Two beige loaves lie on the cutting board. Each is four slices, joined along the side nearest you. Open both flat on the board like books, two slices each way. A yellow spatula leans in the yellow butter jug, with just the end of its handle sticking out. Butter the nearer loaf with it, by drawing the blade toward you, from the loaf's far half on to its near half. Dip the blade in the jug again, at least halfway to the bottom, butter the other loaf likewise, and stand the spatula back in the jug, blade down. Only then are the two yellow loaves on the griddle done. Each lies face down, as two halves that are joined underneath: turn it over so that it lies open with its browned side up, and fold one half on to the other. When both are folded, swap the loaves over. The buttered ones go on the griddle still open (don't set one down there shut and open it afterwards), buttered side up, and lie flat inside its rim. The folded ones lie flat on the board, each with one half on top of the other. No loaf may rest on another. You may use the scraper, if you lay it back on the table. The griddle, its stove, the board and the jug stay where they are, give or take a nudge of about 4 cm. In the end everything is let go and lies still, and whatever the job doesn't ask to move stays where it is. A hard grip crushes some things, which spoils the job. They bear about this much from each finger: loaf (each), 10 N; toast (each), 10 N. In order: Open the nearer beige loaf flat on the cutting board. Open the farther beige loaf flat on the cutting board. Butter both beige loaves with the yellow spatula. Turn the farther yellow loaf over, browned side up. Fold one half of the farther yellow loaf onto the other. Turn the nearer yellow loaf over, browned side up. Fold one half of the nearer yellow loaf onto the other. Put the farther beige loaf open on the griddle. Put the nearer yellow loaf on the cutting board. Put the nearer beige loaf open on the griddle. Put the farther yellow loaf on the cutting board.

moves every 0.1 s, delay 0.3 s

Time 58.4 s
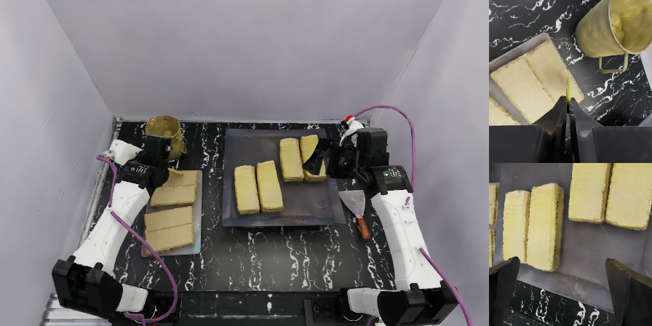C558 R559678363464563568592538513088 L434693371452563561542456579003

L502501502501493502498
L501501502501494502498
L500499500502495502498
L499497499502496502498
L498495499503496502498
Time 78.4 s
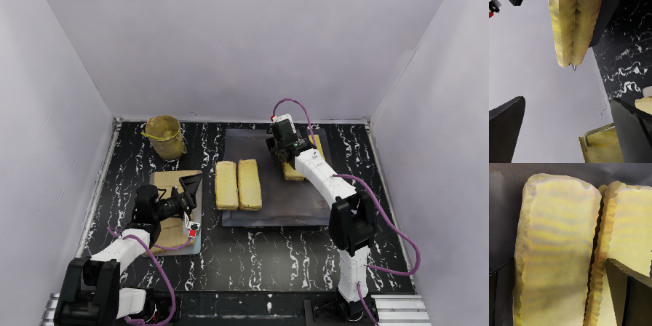C558 R551715399521571568592462511089 L469711362582525552474596495087

R553467488497508510500
R550469487496507516500
R550470486497507519500
R551472486496507520500
R550476486496507520500
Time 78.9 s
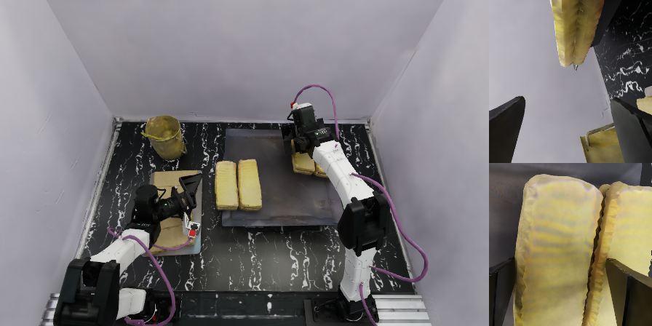C558 R560705401512574567597478507089 L469710362582525552474596496087

R548480486495506520500
R546483486495506521500
R544486486495505521500
R544489486496505522500
R544493486497505522500
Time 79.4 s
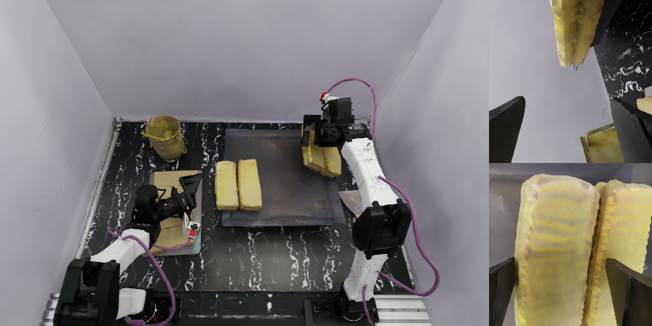C558 R569696400486574566599514505089 L469710362582525552474596496087

R545498486498506522500
R544505487500506523500
R543512487500505524500
R543517487500505524500
R540524487499504524500
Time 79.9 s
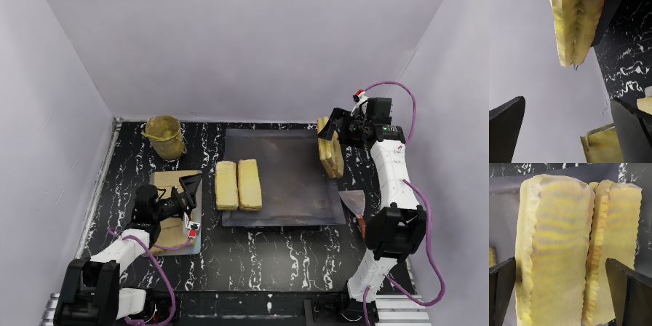C558 R582690399467563570590544502089 L469710362582525552474596496087

R535531486498504525500
R525544486496503525500
R516552486495503524500
R509554487492502520500
R505558486490501517500
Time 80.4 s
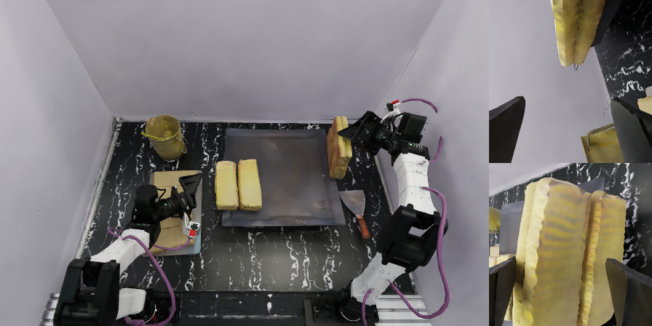C558 R595690399455542579572569505089 L469710362582524552474596496087

R504562487487501515500
R504566487485501514500
R505568487484501513500
R504570486483501512500
R503571486481501510500
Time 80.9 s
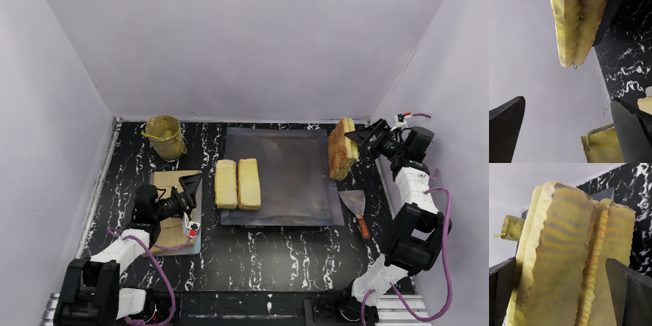C558 R597691398449525582558580512089 L469710362582524552474596496087

R502570486480500508500
R501570486479500506500
R500570485479500505500
R500570485479500505500
R500570485479500505500
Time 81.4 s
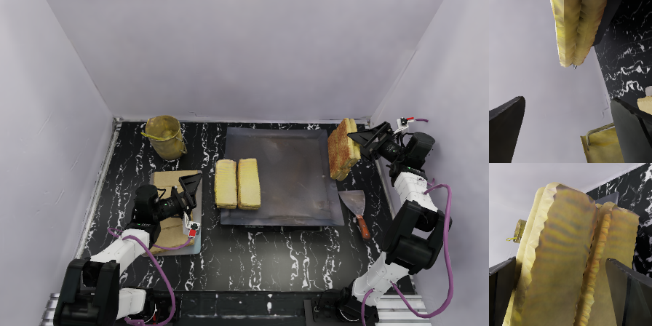C558 R599692399448518583553584515089 L469710362582525552474596496087

R500570485478500505500
R499570485478500505500
R500570485478500505500
R500570485478500505500
R500570485478500505500
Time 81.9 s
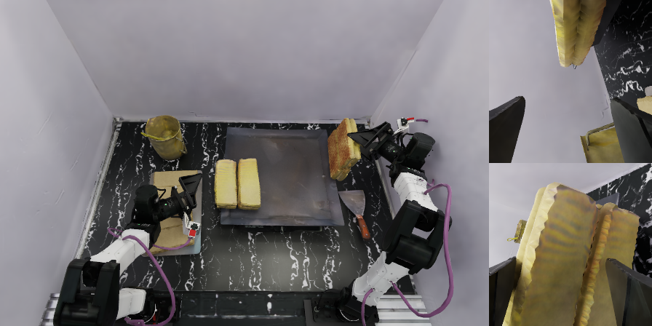C558 R599692399448517583552584515089 L469710362582525552474596496087

R499570485478500504500
R499570485478500504500
R500570485478500504500
R500500500500500500500
hold
R500503500
R501506499
R501507498
R501507498
R501507498
R501507498
R500507498
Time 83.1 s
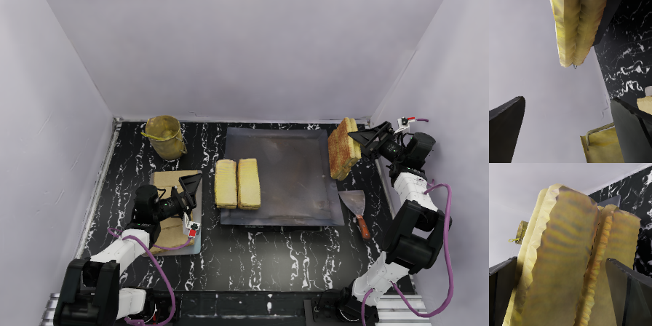C558 R599691399448517584552584516089 L469710362582525552474596496087

R500505498497500500495
R499504498498500500495
R498503498498500500495
R498502498498500500494
R498501498498500500495
R497501497498500500494
R496501498497500500494
R496500498498500500495
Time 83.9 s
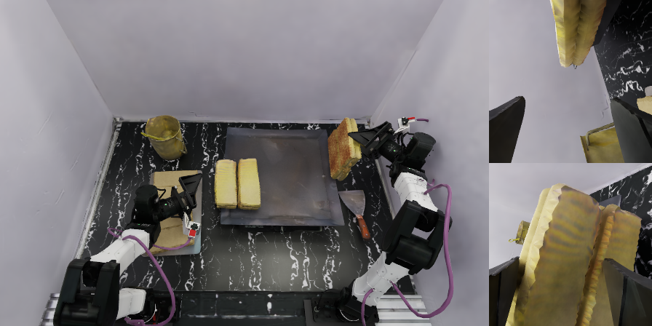C558 R599691399448517584552584516081 L469710362582525552474596496087

R495500498498500500494
R495500498498499500494
R495500498498499500495
R495501498498499500494
R494501498498499500494
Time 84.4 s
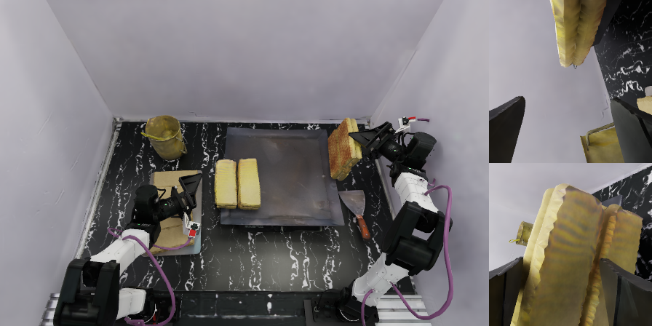C558 R599690398448517584552584515073 L469710362582525552474596496087

R494501498498499500494
R495502499498499500494
R496503499498499500494
R497503500499499500494
R498504500499499500495
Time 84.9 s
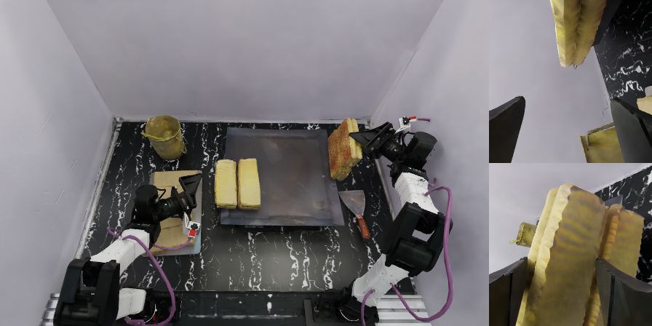C558 R598689398449518584553584514066 L469710362582525552474596496087

R499504500
R499505500
R500505500
R500505500
R500505500
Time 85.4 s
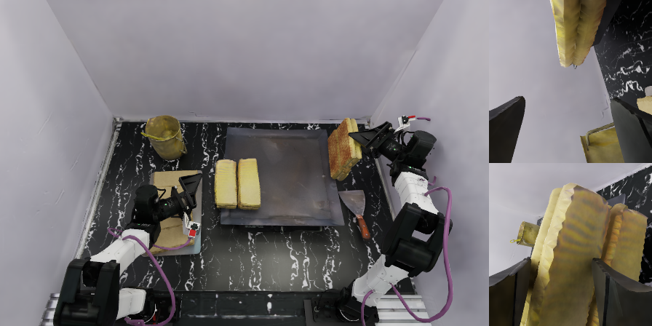C558 R598689398448518584553584515060 L469710362582525552474596496087

R500505500
R500505500
R500506500498500499500
R500507499
R500509499496501496500
R500511498494502494500
R499512497492502490500
R500513496490503487500
R501514496489504485500
R502514496489505484500
R504515497488505483500
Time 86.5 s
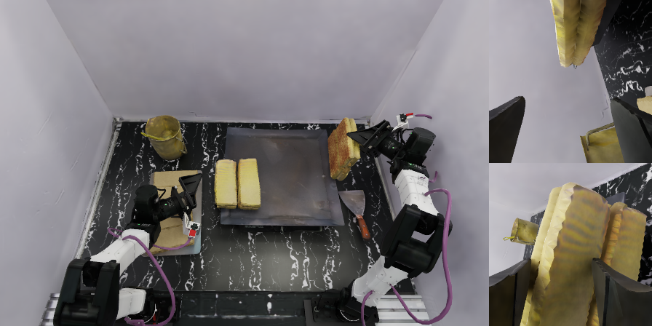C558 R596688398449524583559580513060 L469710362582525552474596496087

R506515497488506483500
R509516497488507482500
R511518497488507482500
R514518497488508481500
R516518498488509481500
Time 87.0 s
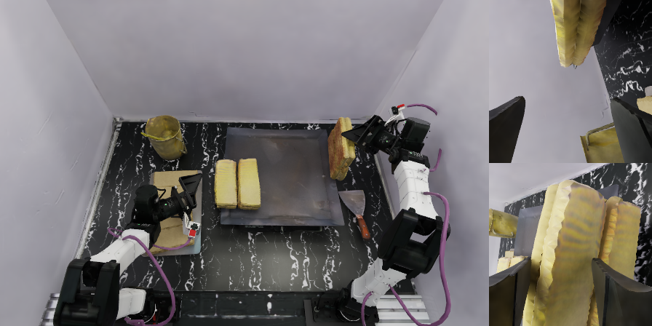C558 R593687398454538581571570508060 L469710362582525552474596496087

R518519498488509481495
R519521498487509481495
R520522498487509481494
R521524498487510481495
R522525498486510481495
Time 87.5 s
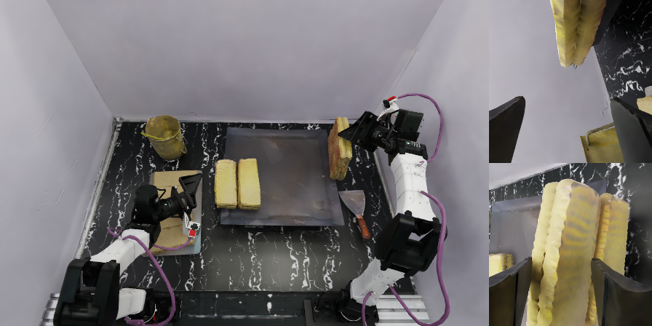C558 R591685397466552578585552502056 L469710362582525552474596496087

R523526498486511481494
R524527498486511482494
R524528498486511482494
R524527500488510485494
R523526502489510488494
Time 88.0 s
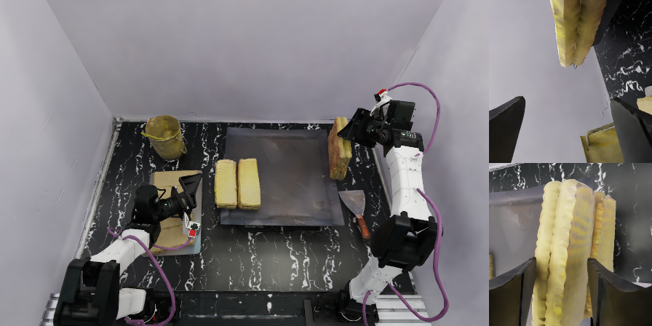C558 R590684397477561576593537498050 L469710362582525552474596496087

R523527502491509492494
R523528502492509494494
R523528502492509495494
R524528502492509495494
R524528502492509495494
